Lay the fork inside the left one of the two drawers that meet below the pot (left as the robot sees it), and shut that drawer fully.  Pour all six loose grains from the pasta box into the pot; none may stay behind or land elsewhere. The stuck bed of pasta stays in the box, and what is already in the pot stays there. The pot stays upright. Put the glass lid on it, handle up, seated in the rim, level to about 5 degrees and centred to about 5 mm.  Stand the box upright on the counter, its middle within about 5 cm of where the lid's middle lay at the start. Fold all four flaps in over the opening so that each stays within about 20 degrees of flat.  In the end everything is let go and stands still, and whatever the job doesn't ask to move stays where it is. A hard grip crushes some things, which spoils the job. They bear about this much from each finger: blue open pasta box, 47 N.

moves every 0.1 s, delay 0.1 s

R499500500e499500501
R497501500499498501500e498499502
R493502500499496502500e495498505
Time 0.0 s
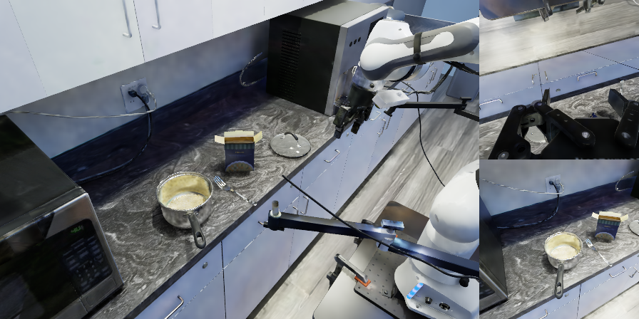C538 R580646464482598492422481441088e643546366

R489503500498494504500e492497508
R483504501497492507500e488496512
R479505503497490508500e484495515
R475506505497488510500e480494519
R471507508498486511500e477494523
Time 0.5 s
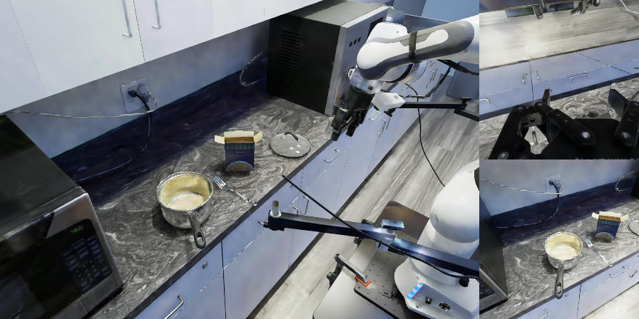C538 R575648462476596486429473435088e640545369

R467508510499485512500e473494526
R464509513500484514500e471495529
R462511515500484515500e468496531
R461512517501484516500e467497534
R459514520503484517500e465499535
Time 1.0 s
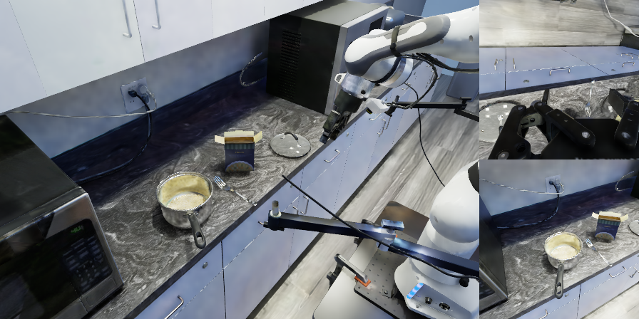C538 R563651463463590477449460424088e633544377

R458515522505484518500e464500536
R457516523506485519500e464502537
R458518525508486519500e464504537
R459519528509487519500e464507538
R461520530511488519500e465509538
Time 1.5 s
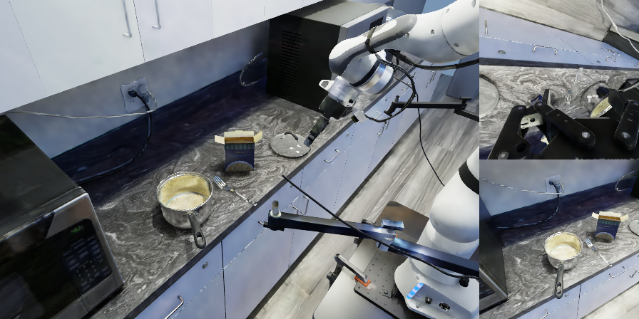C538 R548657467446580474475455414088e622544389

R462522531513489519500e466511538
R463523533514490519500e467513537
R465524533515492518500e468514536
R467524534516493516500e469516535
R469525534516494515500e470517533
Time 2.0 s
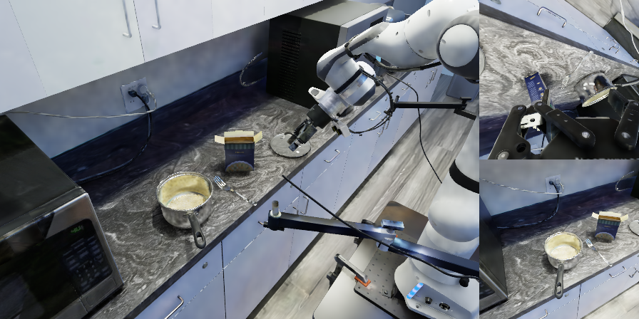C538 R535665475431569477495465407088e611548400

R471525533517495514500e472518531
R473525532517497512500e474518529
R476525531517498511500e476518527
R478523529516498509500e479518524
R481522527515499508500e481517522
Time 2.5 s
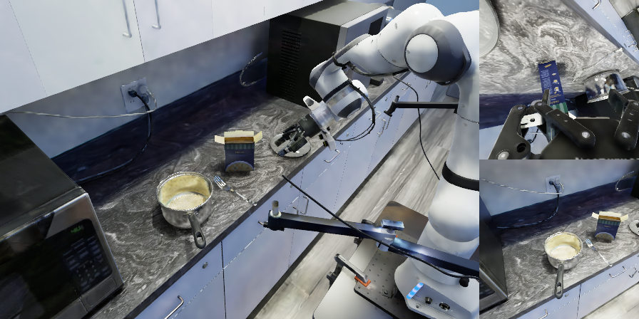C538 R527675484422561486504482402088e603553410

R484519526514499507500e483516519
R486517523513500506500e486514517
R489514521512500505500e489512514
R490510517510500503500e491510511
R492506514507501502500e494507508
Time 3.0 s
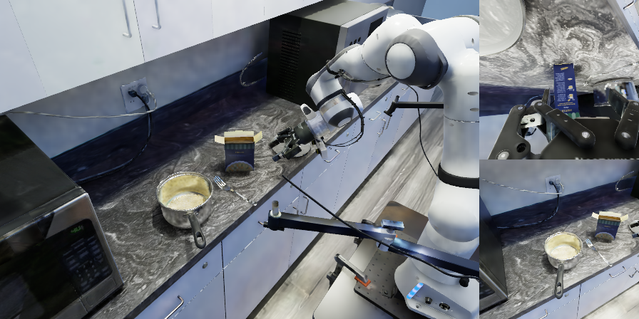C538 R523682489418557493506495400088e598558415

R494502512505501502500e497504505
R495500510504501501500
R496499509504501501500
R496498508504501501500
R497499508503501501500
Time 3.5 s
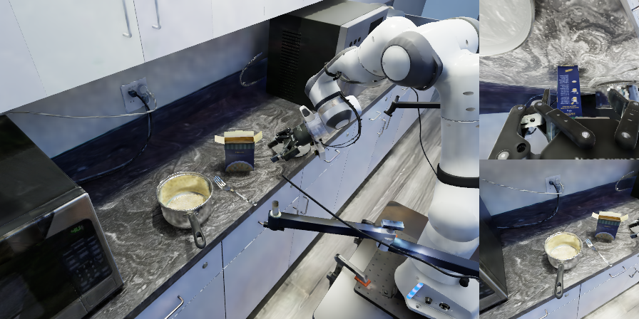C538 R522682491418556494505498400088e597559416

R497499506
R499500504
R500500503
hold
hold
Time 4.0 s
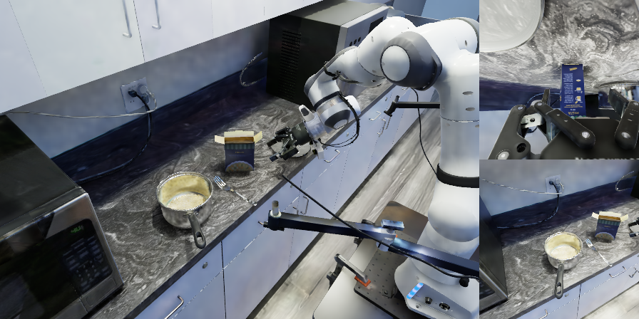C538 R522682492417556496505500400088e596559417

hold
hold
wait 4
R483505498500499500492
R466511497500499500492
R457515497500499500494
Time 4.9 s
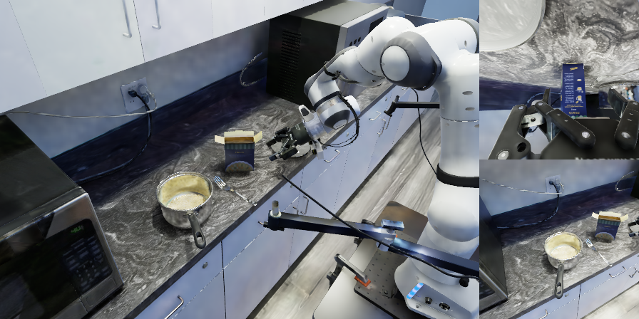C538 R519682492417555496505500400079e595560417

R456518497
R464517498
R472514500
R481510502
R486507503
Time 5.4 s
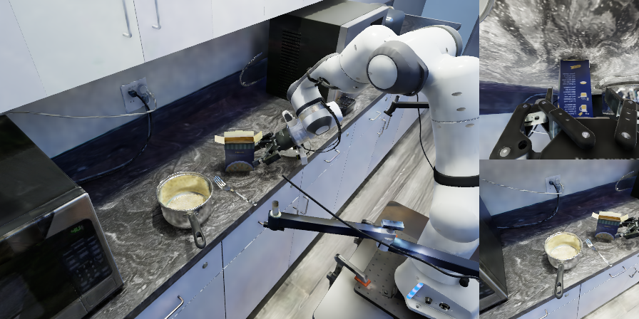C538 R505687490417555495506499400080e590564419

R491505503
R494503503
R495503502500500498460
R496502501500500498460
R497502500500500498460
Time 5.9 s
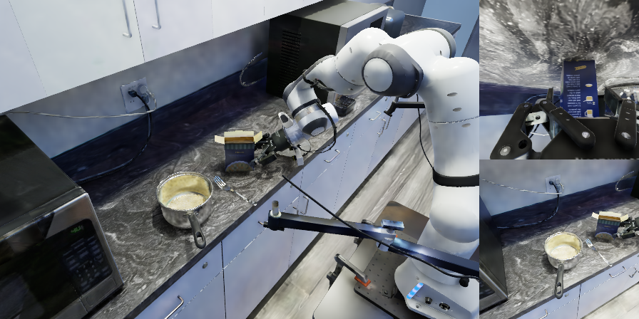C538 R503688491417555495506500400068e588566420

R498502499500500498460
R498502499500500499467
R499502499500500499477
R499502499500500499484
R499502499499500499484
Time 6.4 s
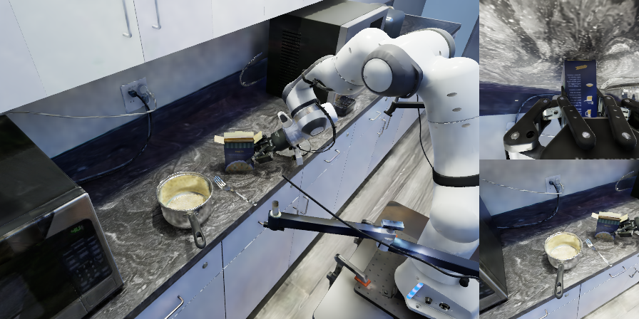C538 R503688491417555495506500400041e588566420

R500496499499500499484
R500490499
R501466499496501499490
R502442499494501499490
R499424488489501500490
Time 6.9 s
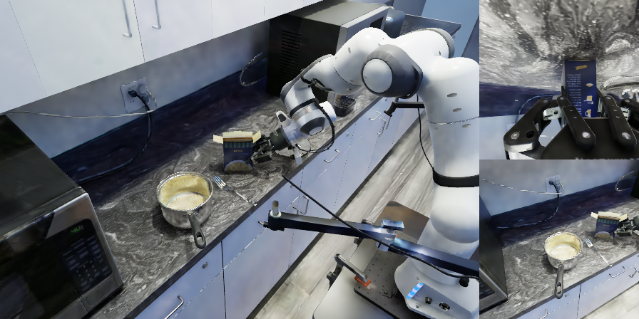C538 R502685491418556494505497400041e589564418

R496414477486502500490
R491427454482502501490
R488444433479502500490
R485464418476502500490
R484476412475502499490
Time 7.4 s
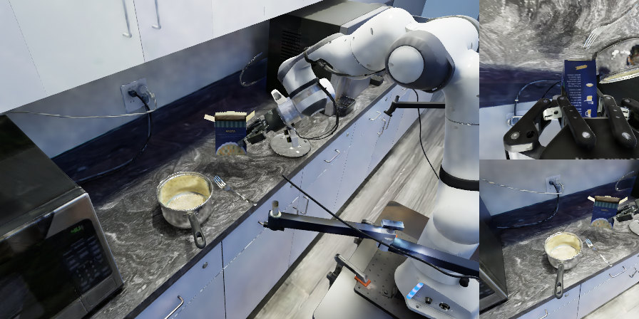C538 R494663479417554486501477403041e594555408

R483481412476502499490
R483481415476503500490
R482479419477504501490
R482478421477505501490
R482477422477505501490
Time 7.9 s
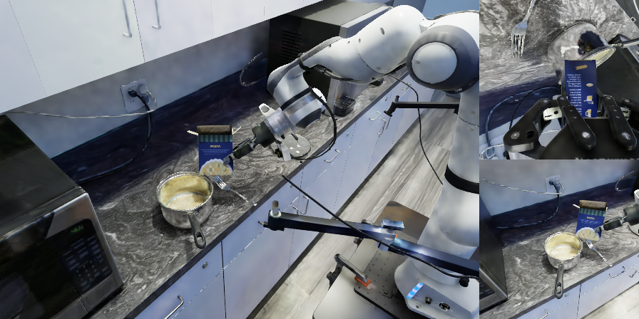C538 R483660448418549472498449414041e596551399

R482477423477505500490
R482477423477505500490
R481477424477505500490
R481477424476505500490
R481477425476505500490
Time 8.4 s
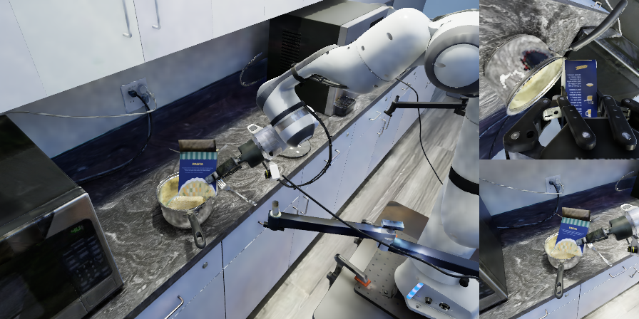C538 R472656418416540463494426433041e596549393

R490481449483504501490
R498484473491503501490
R505485494496502501490
R507485504498502501490
R507485504498502502490
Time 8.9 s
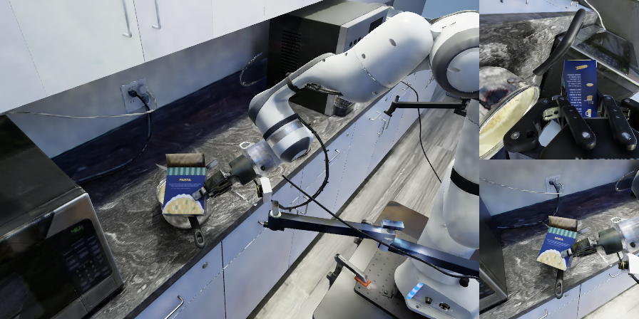C538 R467655405416536460491418443041e596549389

R507485504498502502490
R507487502
R506490500
R503494498
R501497497
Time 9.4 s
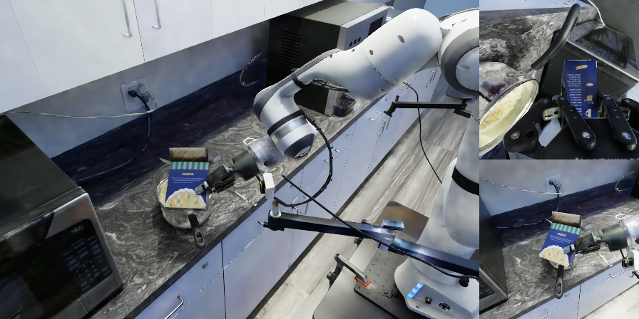C538 R469651406415535461491417444041e598548389

R499500497
R498502498
R498502499
R498502500
R498502501
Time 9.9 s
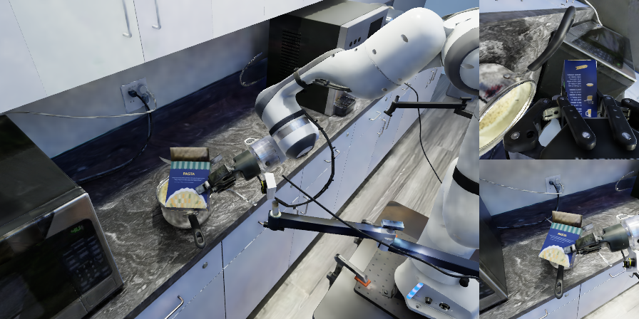C538 R470651405415534461492417445041e599548388

R498502501
R498502501
R498502501
R498502501
R498502501
R498501501
R497500501
R497500501
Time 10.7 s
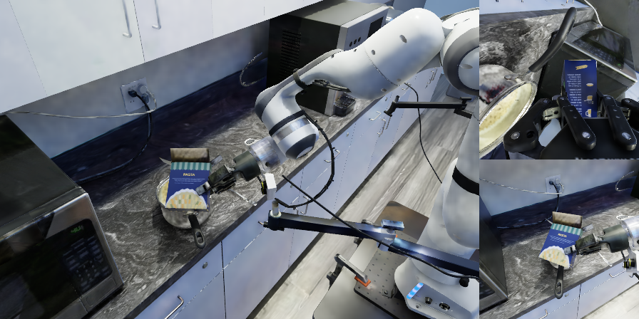C538 R470651405415534461492417445041e599548388

R498499501
hold
hold
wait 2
R497501497487504497490
R493502494474508494490
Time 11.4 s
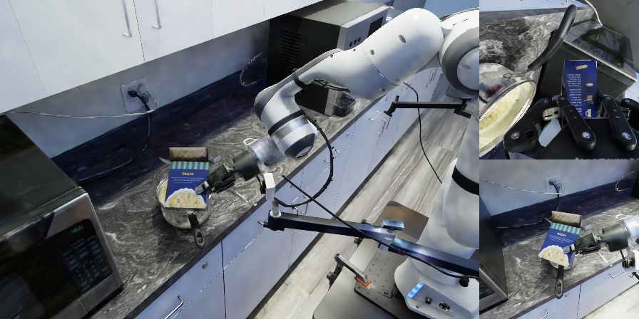C538 R469651405414534461491416447041e598548389

R491502494465511492490
R490502495461511492490
R491501499461510492490
R491500503461509492490
R491497507462508492490
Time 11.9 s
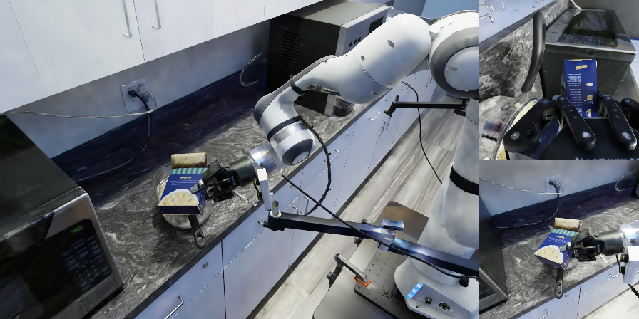C538 R466651404412523459479403491041e595550391

R491494509463507492490
R491486511464506491490
R491479512465505491490
R492475514465504491490
R493475515465504491490
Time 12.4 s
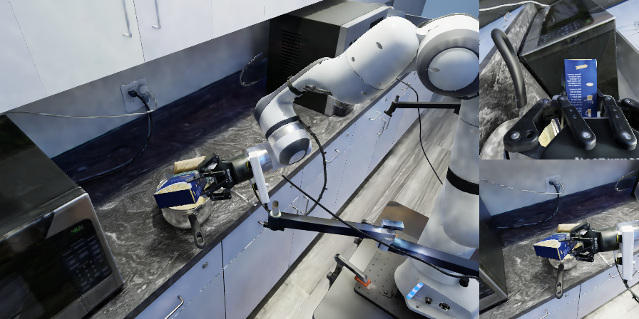C538 R462646409410513459472411535041e593551394

R495477518464502491490
R496478519463501492490
R497481521463499493490
R497485523463498493490
R497490524464497493490
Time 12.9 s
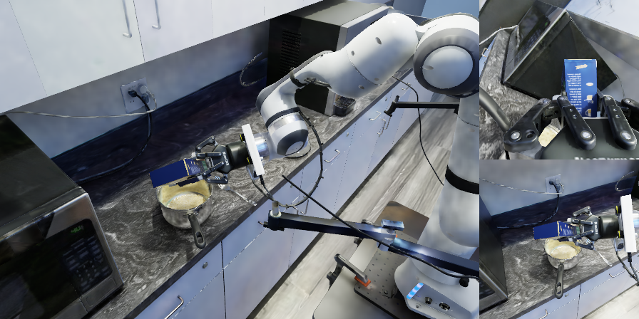C538 R460637417408500460469437571041e592552398

R497493525464496492490
R498497525465494493490
R498499525465493493490
R499503523468493495490
R499506522470492496490
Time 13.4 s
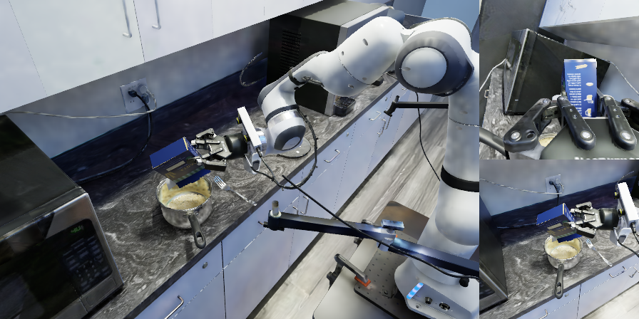C538 R459633429409487461465474590041e589556404

R499507513479493496490
R500506505487494497490
R500504498493495497490
R501502494496495497490
R502501493497495497490
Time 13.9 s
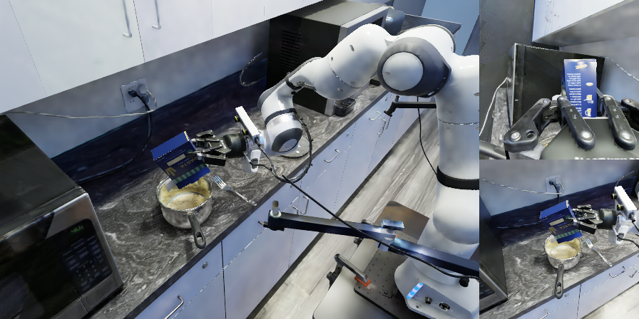C538 R458635433410481462463489592041e586560409

R502501493498495497490
R502501494498496498490
R502501497
R501501498
hold
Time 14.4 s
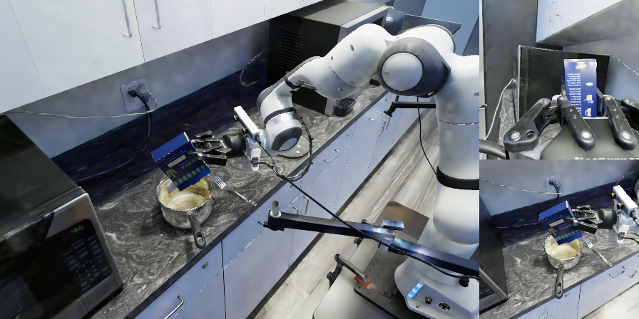C538 R459635432411482458459492591041e586560409

hold
hold
hold
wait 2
R514502512520497505490
R527505523539493511490
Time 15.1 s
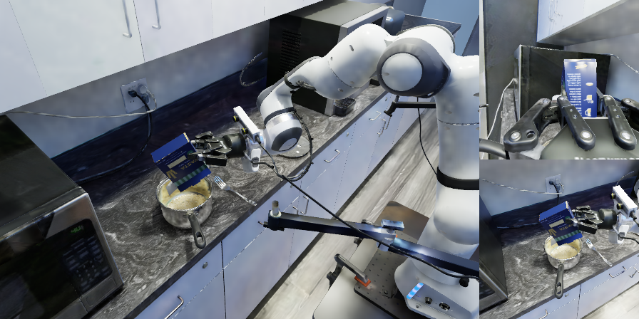C538 R460635431412483456458488590041e587560410

R538506534554490516490
R542506541560488519490
R542507542562487520490
R541508540563486521490
R540509538564486521490
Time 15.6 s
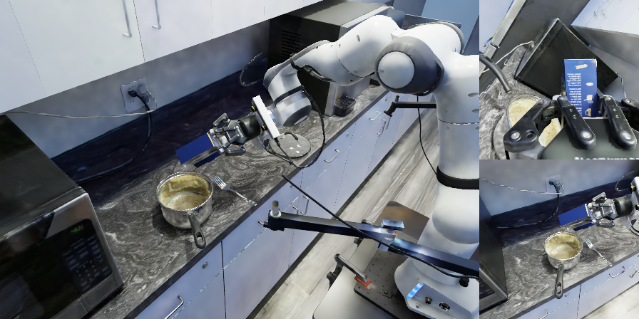C538 R476638446421507439455426549041e590560412

R540509537564485522490
R542511538564486522490
R544513541565486521490
R548519544565486521490
R552523546566486521490
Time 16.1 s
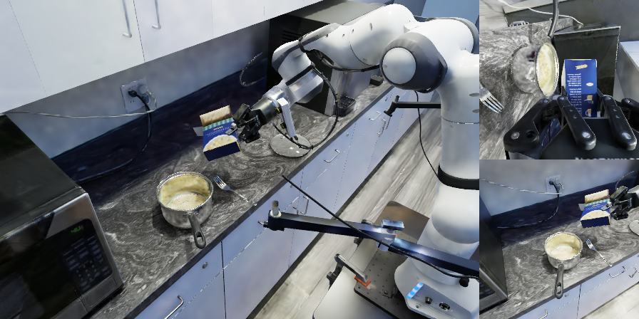C538 R492645462428539442475408470041e594558412

R555531545563487521490
R558537543560487520490
R559541541557487518490
R559542541556488517490
R554543540554489516490
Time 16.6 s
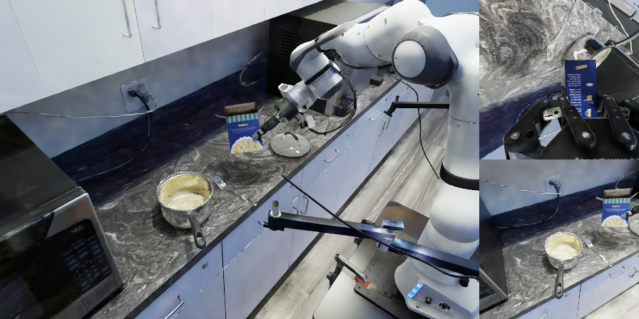C538 R513660481425557467502452412041e599555412

R549543539551490517490
R535551528538493513490
R522561519527495509490
R509555510516497505490
R501545506510499503490
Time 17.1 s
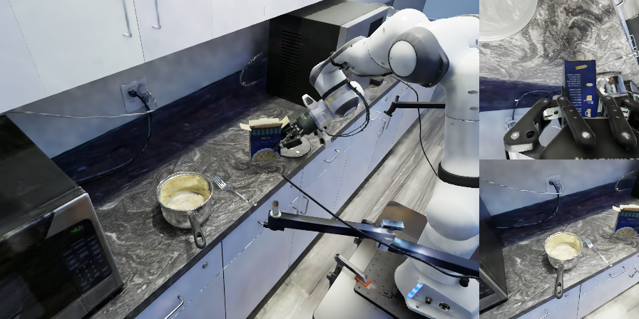C538 R528679491419556483516493401041e600558417

R496529505507500502490
R494517508506501502490
R494510508506501502490
R495507508506501502490
R496506507505501502490
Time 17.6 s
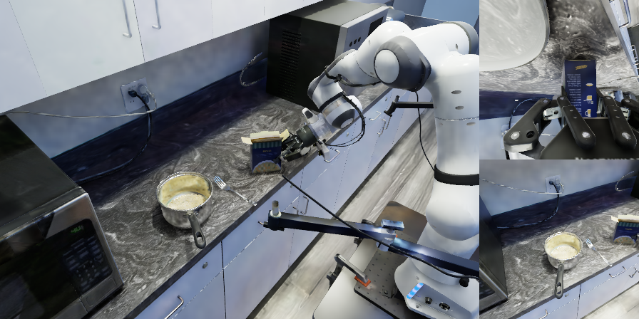C538 R528687490419557483517495402041e596563422

R496505507505502502490
R496505506504502502540
R496505505504502501540
R496504505504501501540
R497504505504501501534
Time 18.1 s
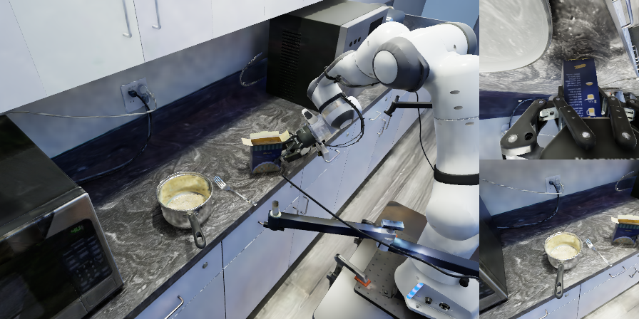C538 R527687491419556484517496402059e596563422

R498494505504502501524
R498484504504502501515
R499471503504502501505
R500460502503502501500
R501460500
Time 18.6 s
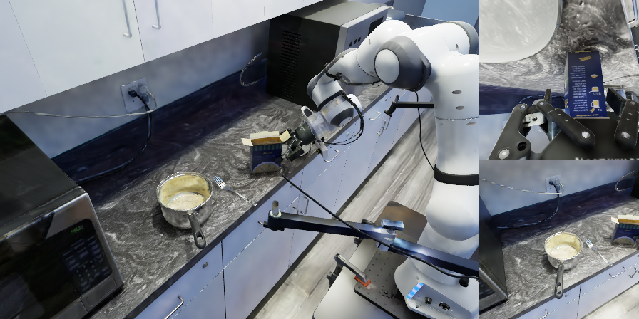C538 R526682493418555486516499401084e597562421

R504466496
R506479493
R507491491
R507498491
R507501492
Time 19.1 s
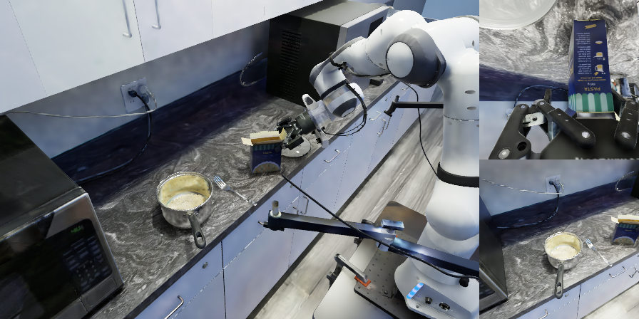C538 R525674494417554487516500401084e600558417

R507500493
R506500493
R505499494
R503498495
R501498497
